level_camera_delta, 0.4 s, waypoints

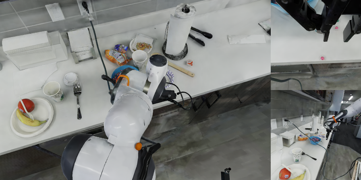R 85 963 443, -1 100 0, 97 1 25, 33. Camera 1037, 0 89 45, 100 0 0

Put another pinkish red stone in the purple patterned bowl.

R488497471500493499499
